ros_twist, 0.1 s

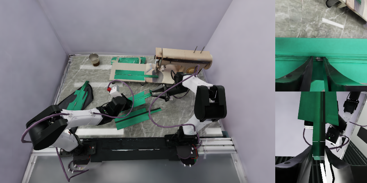R 243 -149 180, -1 93 -38, -98 -9 -18, 25. L 250 -3 91, 78 -38 -49, -3 -81 59, 22. Camera -134 -8 861, 51 -7 -86, -9 -100 2

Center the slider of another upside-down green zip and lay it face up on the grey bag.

right_twist: {linear: {x: 0.000, y: 0.000, z: 0.000}, angular: {x: 0.00, y: 0.00, z: 0.00}}
right_gripper: {position: 0.000}
left_twist: {linear: {x: -0.002, y: -0.010, z: -0.010}, angular: {x: 0.00, y: 0.00, z: 0.00}}
left_gripper: {position: 0.022}
